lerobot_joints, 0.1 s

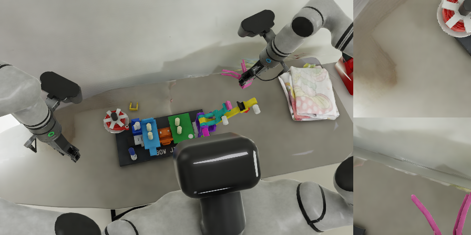R joints 56 60 -127 -81 89 73 16, 430 -238 109, 24 14 -96, 36 -93 -4, 33. L joints -54 -37 135 104 74 78 -181, 279 304 133, 0 0 -100, -64 -77 0, 33. Camera -61 85 870, 47 -9 -88, -20 -98 0
{"right_j1.pos": 55.5, "right_j2.pos": 59.8, "right_j3.pos": -126.8, "right_j4.pos": -81.0, "right_j5.pos": 89.4, "right_j6.pos": 72.9, "right_j7.pos": 15.7, "right_grip.pos": 53, "left_j1.pos": -53.6, "left_j2.pos": -37.2, "left_j3.pos": 134.7, "left_j4.pos": 103.6, "left_j5.pos": 74.1, "left_j6.pos": 78.5, "left_j7.pos": -180.6, "left_grip.pos": 53}

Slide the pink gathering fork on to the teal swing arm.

{"right_j1.pos": 53.3, "right_j2.pos": 57.0, "right_j3.pos": -124.3, "right_j4.pos": -84.1, "right_j5.pos": 91.9, "right_j6.pos": 72.4, "right_j7.pos": 12.5, "right_grip.pos": 0, "left_j1.pos": -53.6, "left_j2.pos": -37.2, "left_j3.pos": 134.7, "left_j4.pos": 103.6, "left_j5.pos": 74.1, "left_j6.pos": 78.5, "left_j7.pos": -180.6, "left_grip.pos": 54}
